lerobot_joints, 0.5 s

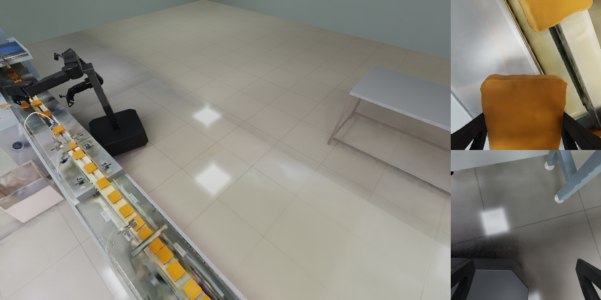R joints 22 9 0 -101 -2 1 46, 382 -257 -192, 54 -6 -84, 6 -99 11, 99. L joints 86 -20 -95 58 74 -62 -66, 642 89 99, -1 -11 -99, -98 20 -1, 67. Torso joints 120. Base. Camera -166 2569 1303, -34 -60 -72, -87 49 0
{"right_j1.pos": 21.9, "right_j2.pos": 8.8, "right_j3.pos": -0.3, "right_j4.pos": -101.0, "right_j5.pos": -2.1, "right_j6.pos": 0.6, "right_j7.pos": 46.3, "right_grip.pos": 99, "left_j1.pos": 85.9, "left_j2.pos": -19.8, "left_j3.pos": -95.0, "left_j4.pos": 58.3, "left_j5.pos": 74.3, "left_j6.pos": -61.5, "left_j7.pos": -66.2, "left_grip.pos": 67, "t1.pos": 120.0, "forward.pos": 0.0, "left.pos": 0.0, "turn_left.pos": 0.0}

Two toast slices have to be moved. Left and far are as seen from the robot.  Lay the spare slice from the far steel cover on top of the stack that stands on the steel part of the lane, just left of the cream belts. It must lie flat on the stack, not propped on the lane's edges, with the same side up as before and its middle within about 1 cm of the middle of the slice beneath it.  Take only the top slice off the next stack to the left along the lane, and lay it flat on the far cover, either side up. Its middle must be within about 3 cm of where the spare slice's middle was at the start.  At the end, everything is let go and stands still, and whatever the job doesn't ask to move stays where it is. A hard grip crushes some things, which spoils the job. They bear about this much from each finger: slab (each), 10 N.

{"right_j1.pos": 21.9, "right_j2.pos": 8.8, "right_j3.pos": -0.3, "right_j4.pos": -101.0, "right_j5.pos": -2.1, "right_j6.pos": 0.6, "right_j7.pos": 46.3, "right_grip.pos": 99, "left_j1.pos": 85.9, "left_j2.pos": -33.4, "left_j3.pos": -95.8, "left_j4.pos": 77.5, "left_j5.pos": 77.3, "left_j6.pos": -45.7, "left_j7.pos": -70.0, "left_grip.pos": 65, "t1.pos": 120.0, "forward.pos": 0.0, "left.pos": 0.0, "turn_left.pos": 0.0}
